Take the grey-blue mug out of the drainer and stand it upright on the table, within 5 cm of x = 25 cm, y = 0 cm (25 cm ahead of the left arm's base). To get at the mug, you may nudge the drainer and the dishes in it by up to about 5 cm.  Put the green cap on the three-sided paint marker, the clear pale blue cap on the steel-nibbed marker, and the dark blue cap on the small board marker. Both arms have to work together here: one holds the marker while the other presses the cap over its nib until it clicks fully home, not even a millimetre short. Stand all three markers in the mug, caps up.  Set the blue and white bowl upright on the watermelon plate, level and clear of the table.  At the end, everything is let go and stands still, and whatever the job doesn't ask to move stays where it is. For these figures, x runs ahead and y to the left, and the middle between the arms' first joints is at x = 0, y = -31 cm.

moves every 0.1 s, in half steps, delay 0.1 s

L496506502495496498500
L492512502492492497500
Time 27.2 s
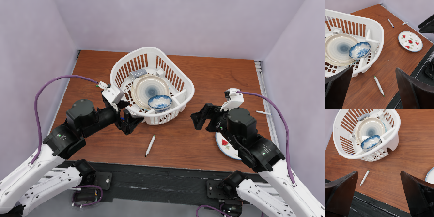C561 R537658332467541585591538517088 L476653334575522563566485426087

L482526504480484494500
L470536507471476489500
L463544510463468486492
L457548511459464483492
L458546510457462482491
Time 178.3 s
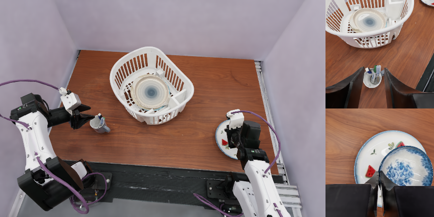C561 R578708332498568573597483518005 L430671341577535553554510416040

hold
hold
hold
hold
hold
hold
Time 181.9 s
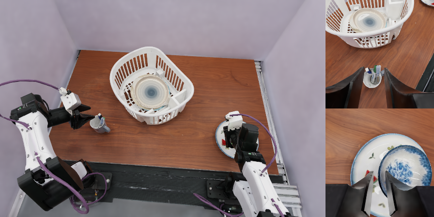C561 R579713333499565576596481518025 L430671341577535553554510416040

R482432499
R484408499503502501507
R488406488501504502507
R494414472496506502512
R494418463494506501508
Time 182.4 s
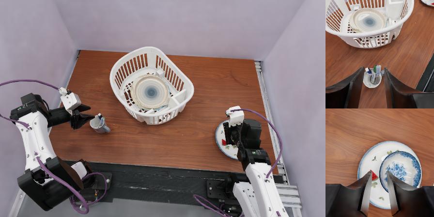C561 R576697333498563578596480519034 L430671341577535553554510416040

R497448469492504502506
R500474476492504502500
R501498484492504502500
R501500488494504501500
R500494496
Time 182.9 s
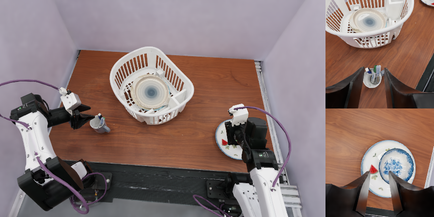C561 R575691330498564577596481519039 L430671341577535553554510416040

R502490499
R503488501
R502488504
R499490503
R499496503
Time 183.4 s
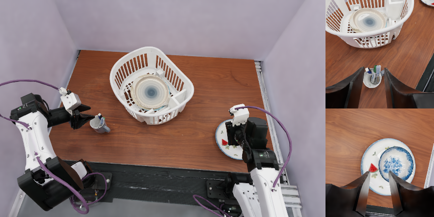C561 R576690329499565576597481517039 L430671341577535553554510416040

hold
hold
hold
hold
hold
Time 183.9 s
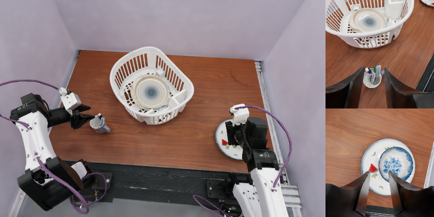C561 R575690329499565576597481517039 L430671341577535553554510416040

hold
hold
hold
hold
hold
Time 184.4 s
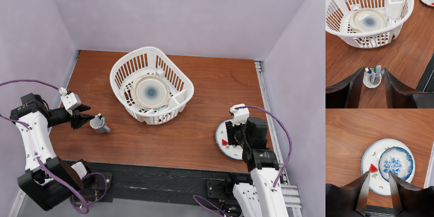C561 R575690329499565576597481517039 L430671341577535553554510416040

hold
hold
hold
hold
hold
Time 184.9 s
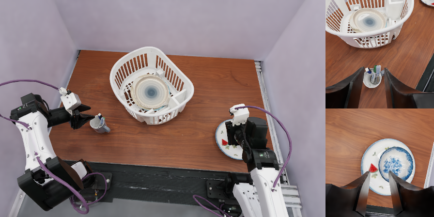C561 R575690329499565576597481517039 L430671341577535553554510416040

done
